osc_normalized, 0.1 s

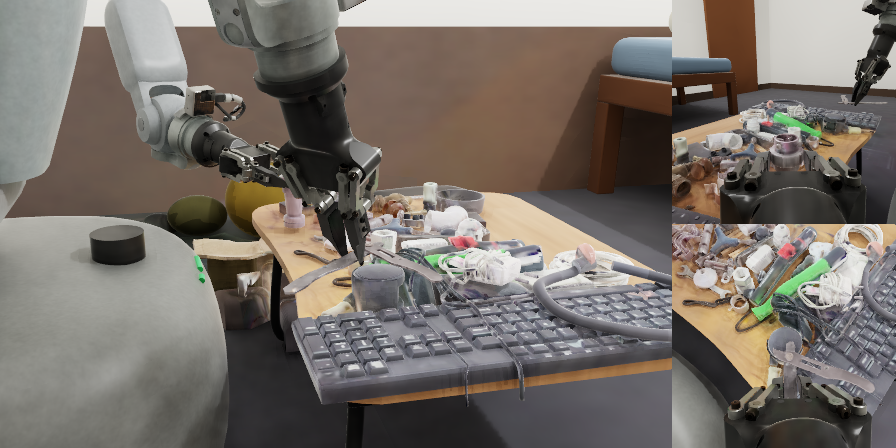R 325 -206 82, 28 26 -92, 67 -75 0, 16. L 325 127 72, 57 -81 -17, -82 -58 0, 38. Camera 182 -776 289, 21 93 -29, 98 -22 0

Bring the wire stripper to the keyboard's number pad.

[0.000, -0.037, -0.042, 0.000, -0.005, 0.007, 1.00, 0.003, 0.001, -0.008, 0.000, 0.000, 0.000, 0.44]
